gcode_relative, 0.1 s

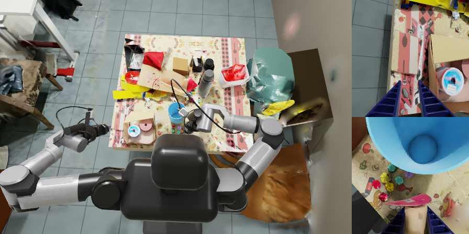R 324 -90 98, 15 26 -95, 76 -65 -6, 32. L 306 372 111, 51 -24 -82, 5 -95 31, 29. Camera 13 -11 1206, 31 0 -95, 3 -100 1

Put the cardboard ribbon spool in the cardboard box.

T1 G91 G1 X-5.6 Y13.6 Z2.0 A0.5 B0.0 C1.5 S19.9
T2 G91 G1 X0.0 Y0.0 Z0.0 A0.0 B0.0 C0.0 S27.7
